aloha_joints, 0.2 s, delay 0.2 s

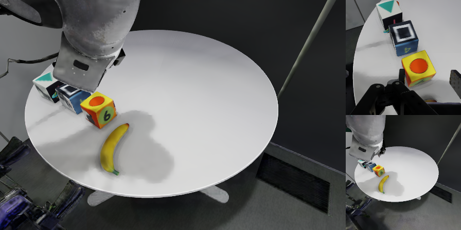R joints 3 14 -24 -138 66 126 41, 483 -44 228, 24 62 -74, 93 -38 -1, 62. Camera 239 -424 517, 59 34 -73, 52 -85 3
[0.056, 0.243, -0.420, -2.404, 1.147, 2.207, 0.712, 0.74]

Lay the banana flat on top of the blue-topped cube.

[0.188, 0.083, -0.419, -2.579, 0.975, 2.623, 1.144, 0.74]
